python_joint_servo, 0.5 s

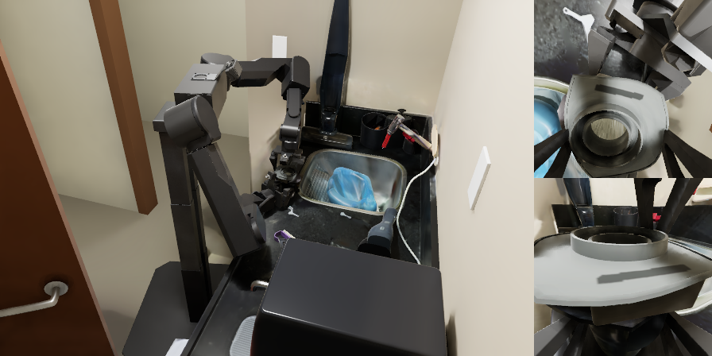R joints -27 21 102 -98 -39 -43 -21, 385 88 48, 65 76 -4, 76 -65 1, 65. L joints 77 -36 -113 118 64 -11 -63, 381 102 112, -7 -11 -99, -99 16 5, 83. Torso joints 0. Base. Camera 401 -1186 959, -6 82 -56, 100 7 0
right.servo_j([-0.464, 0.366, 1.784, -1.702, -0.680, -0.753, -0.367])
right.gripper.move(0.065)
left.servo_j([1.348, -0.636, -1.971, 2.067, 1.114, -0.191, -1.093])
left.gripper.move(0.083)
torso.move(0.000)
base.move(0.000, 0.000, 0.000)

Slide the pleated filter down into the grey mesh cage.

right.servo_j([-0.468, 0.365, 1.791, -1.714, -0.682, -0.748, -0.350])
right.gripper.move(0.058)
left.servo_j([1.324, -0.633, -1.976, 2.049, 1.083, -0.197, -1.076])
left.gripper.move(0.076)
base.move(0.000, 0.000, 0.001)
